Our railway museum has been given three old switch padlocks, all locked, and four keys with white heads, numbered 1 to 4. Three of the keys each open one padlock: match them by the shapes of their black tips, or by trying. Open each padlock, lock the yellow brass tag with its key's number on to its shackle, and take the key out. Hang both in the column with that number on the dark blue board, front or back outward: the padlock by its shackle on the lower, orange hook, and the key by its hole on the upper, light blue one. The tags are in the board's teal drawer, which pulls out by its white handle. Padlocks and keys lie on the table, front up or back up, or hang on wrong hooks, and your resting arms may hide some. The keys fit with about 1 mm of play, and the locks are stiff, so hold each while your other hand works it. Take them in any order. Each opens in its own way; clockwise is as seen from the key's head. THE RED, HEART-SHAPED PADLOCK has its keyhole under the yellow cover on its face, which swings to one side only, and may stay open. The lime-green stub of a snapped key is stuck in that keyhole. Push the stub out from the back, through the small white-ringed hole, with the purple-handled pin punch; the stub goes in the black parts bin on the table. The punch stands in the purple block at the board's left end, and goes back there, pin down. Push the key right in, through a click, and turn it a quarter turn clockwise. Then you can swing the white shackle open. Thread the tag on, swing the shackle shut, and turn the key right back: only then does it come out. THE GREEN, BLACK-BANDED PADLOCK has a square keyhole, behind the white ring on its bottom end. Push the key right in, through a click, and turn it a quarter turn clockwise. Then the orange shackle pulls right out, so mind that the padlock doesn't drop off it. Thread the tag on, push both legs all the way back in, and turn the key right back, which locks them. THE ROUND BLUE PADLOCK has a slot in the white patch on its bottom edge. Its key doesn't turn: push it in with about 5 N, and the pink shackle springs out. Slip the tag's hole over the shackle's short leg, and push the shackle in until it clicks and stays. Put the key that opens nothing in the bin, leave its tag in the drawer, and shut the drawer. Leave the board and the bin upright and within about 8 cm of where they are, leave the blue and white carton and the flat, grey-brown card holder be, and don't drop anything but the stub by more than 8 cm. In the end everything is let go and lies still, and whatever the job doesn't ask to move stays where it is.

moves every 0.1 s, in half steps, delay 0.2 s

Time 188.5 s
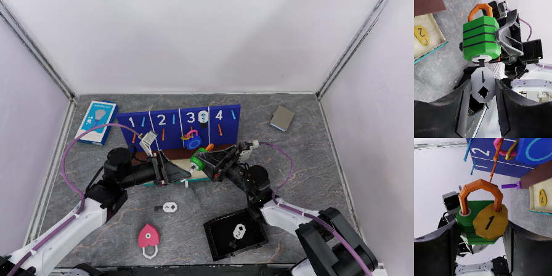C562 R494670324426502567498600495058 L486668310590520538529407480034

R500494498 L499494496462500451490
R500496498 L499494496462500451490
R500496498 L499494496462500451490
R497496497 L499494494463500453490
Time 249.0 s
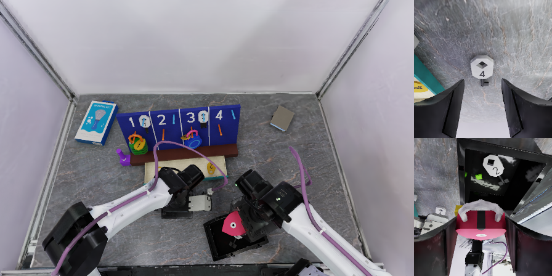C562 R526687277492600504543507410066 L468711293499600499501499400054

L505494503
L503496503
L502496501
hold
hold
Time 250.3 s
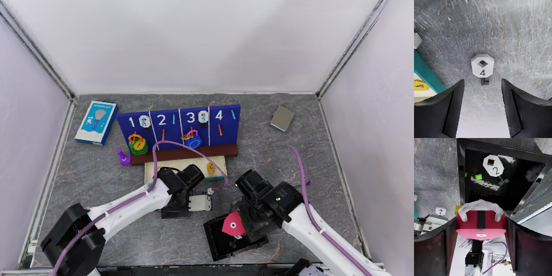C562 R526687277492600504543507410066 L469710294500600501501501400054

L499540496
L497544497
L497546495
L497542495495502505500
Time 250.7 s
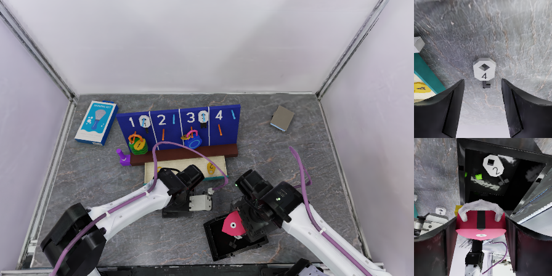C562 R526687277492600504543507410066 L469712294501600502501502400054

L495538495495502505500
L495534495495502505500
L495532495497502505500
L495530495495502505500
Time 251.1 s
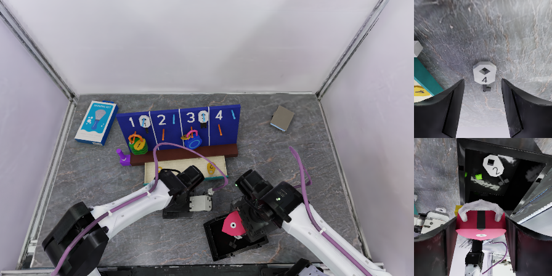C562 R526687277492600504543507410066 L469713294501600502501502400054

L494530493495502505500
L494528493495502505500
L495518495
L500506498
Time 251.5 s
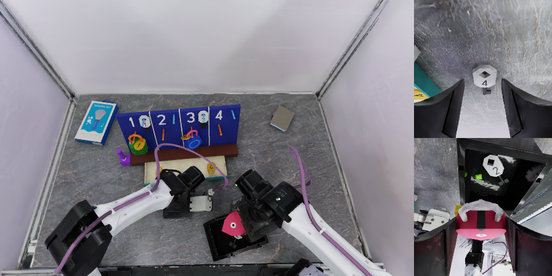C562 R526687277492600504543507410066 L469717294499600500500500400054

hold
hold
L500500500500500500460
L500500500500500500460
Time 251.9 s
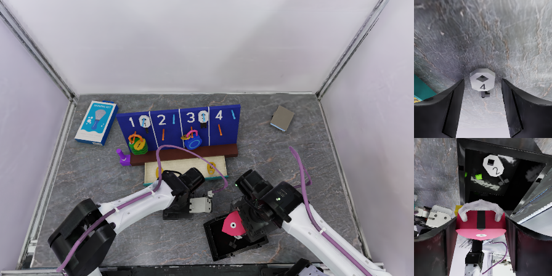C562 R526687277492600504543507410066 L468717294499600500500500400054

L500500502502500500460
L502500500500500498468
L500500500500500498468
L500500500500500498468
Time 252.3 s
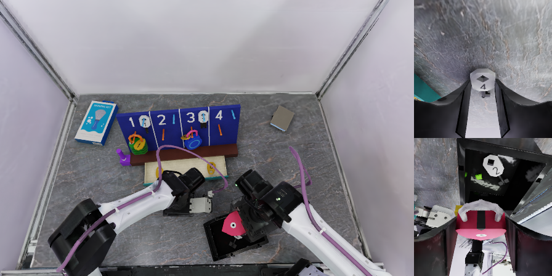C562 R526687277492600504543507410066 L468717294499600500500500400033

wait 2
L502480500
L500460500
L502440500
L502422500
R487496507508490506490 L499424494500490498490
R472492513513478513490 L493438485496482501490
R448488506529448518490 L474452467491462506490
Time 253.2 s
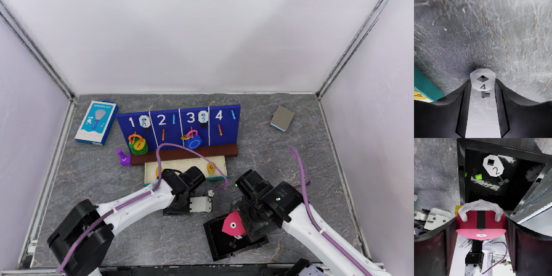C562 R526687277492600504543507410066 L469712294499600500500500400033

R424484499544420523490 L463458455486446509490
R403482481558392521490 L459454454484428510490
R395480473568376519490 L455450457484416510490
R392480478577370513490 L457448465484408512490
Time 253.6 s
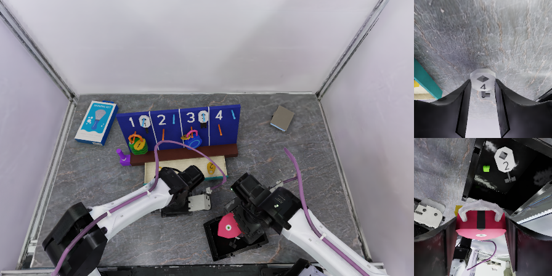C562 R516685273479597515572525436066 L465709289495600494520495402033

R394478487584370507490 L463448472484404512490
R396478502593374503490 L472448476484404512490
R396474510599376502490 L477448479482402512490
R396474520606380498490 L479450480480400513490
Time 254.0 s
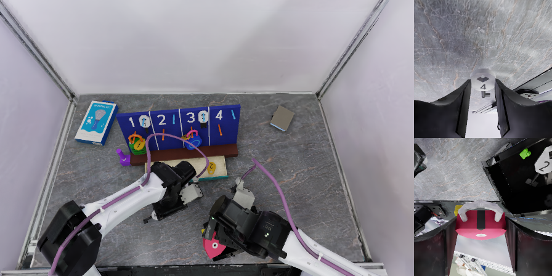C562 R502683265461588526592539504066 L460706286493599485558492419033

R395474526610382495490 L481452482479396515490
R393468533617388491490 L484456483477392516490
R392462537623392490490 L489458486475390516490
R391452542629398491490 L494462491472384519490
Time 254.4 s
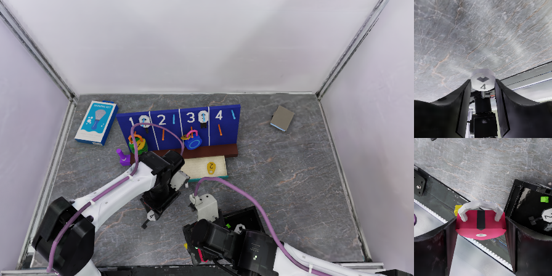C562 R492682264448579533574523564066 L457702286497598478586491449033

R394446547634404492490 L499462496470380519490
R399438552639412490490 L507464504468374520490
R402430555643418489490 L510464510468368520490
R410424562649428486490 L518464523466362520490
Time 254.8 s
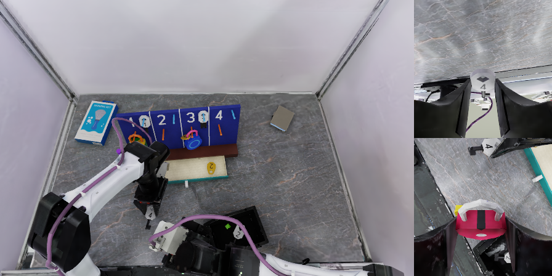C562 R480681266434564539529474592066 L456700287505595470600495501033

R417420568653434485490 L522466532464356521490
R446450576635450479490 L522468540465366518490
R469480579615464475490 L520470543467378516490
R495506577579484478490 L516474533476414510490
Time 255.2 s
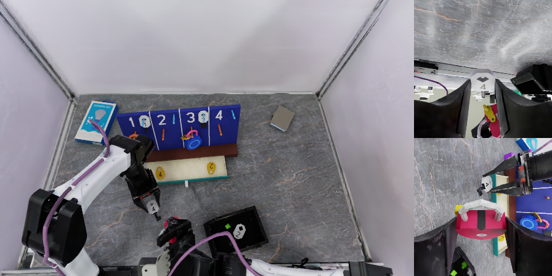C562 R471681273425548546483419557066 L457697293520592467576507565033

R515522581549502482490 L512476524483444506490
R510500561530508497490 L515478511488468503490
R497476540521506510490 L517476504492480500490
R487462522516504515490 L522474497492486500490
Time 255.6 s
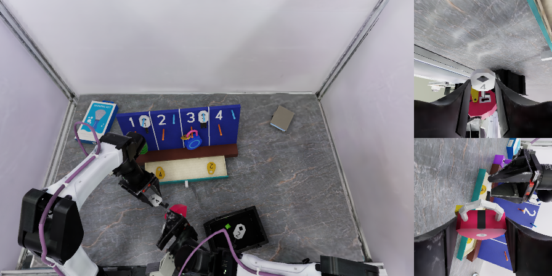C562 R475690281431550552465414537066 L459696296525591468557513581033

R484460518512504518490 L521472495494488499490
R486464518510506516490 L519474495494490499490
R488466517510506516490 L516474496494492499490
R487468515508506517490 L510474498496492499490
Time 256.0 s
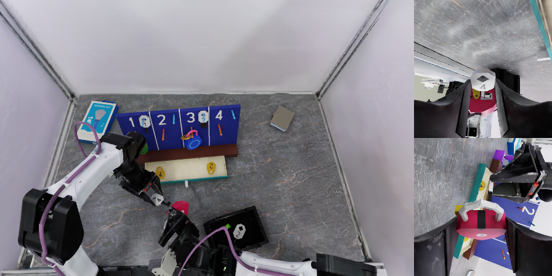C562 R475689282430549552466413535066 L460696296526591467554514583034

R489472513507504515490 L508476498496492499490
R490478509505502511490 L507476496496494499490
R493486506502502508490 L507476496496494499490
R496492501 L505478495496494499490
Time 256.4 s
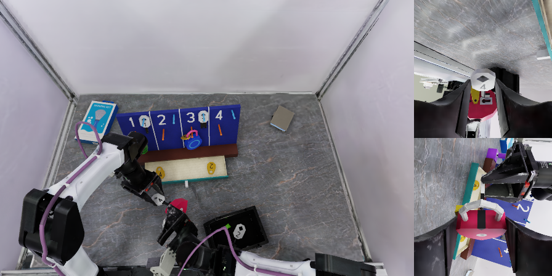C562 R473686284429543556471410532066 L461695296527591468553514584034

L503484493
L502490491
L501492496
L500494498
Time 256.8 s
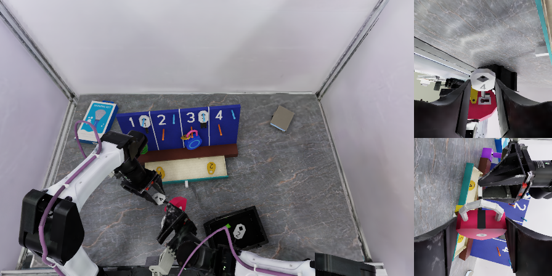C562 R473685284429542556472409532066 L461694296528590466551516584034

L500494502
L499496502
hold
hold
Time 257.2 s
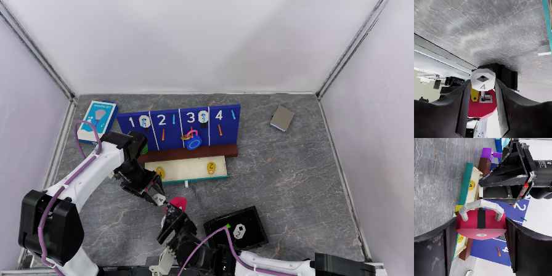C562 R473685284429542556472409532066 L462693295528590466551516585034

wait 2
L504500499
L509498496
L509498496
L507498496
L504500499
